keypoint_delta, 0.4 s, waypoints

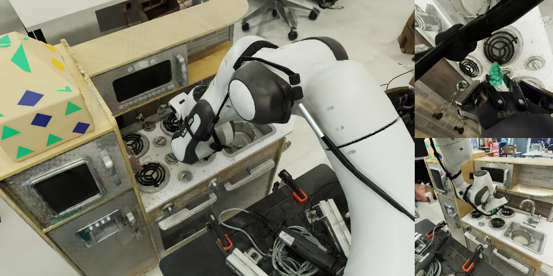R -87 916 740, -23 92 32, -6 31 -95, 41. Camera 1006, 0 78 63, 100 0 0

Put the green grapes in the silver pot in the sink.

R506492494497511464502486540
